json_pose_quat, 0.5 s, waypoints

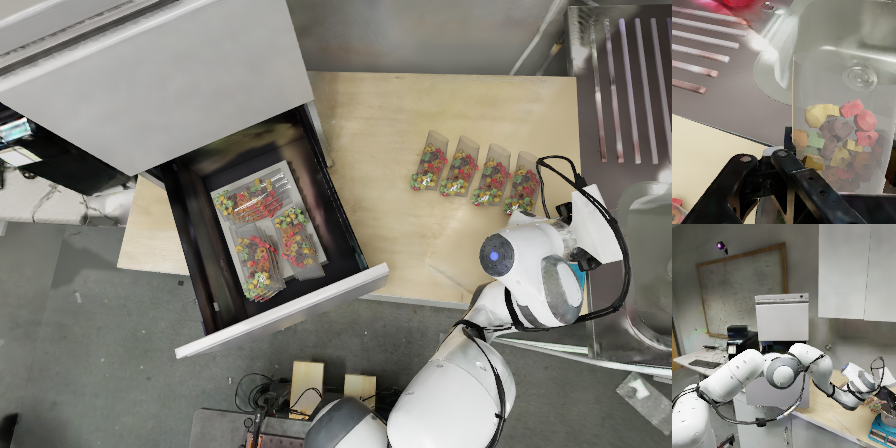R 628 -667 130, 25 -78 -57, -96 -26 -6, 60. Camera 438 -208 952, 24 12 -96, 3 -99 -11
{"arm": {"position": [0.628, -0.667, 0.130], "rotation": [0.259, 0.695, -0.550, 0.383], "gripper": 0.060}}

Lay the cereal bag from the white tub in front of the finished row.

{"arm": {"position": [0.625, -0.658, 0.216], "rotation": [0.260, 0.695, -0.550, 0.382], "gripper": 0.059}}
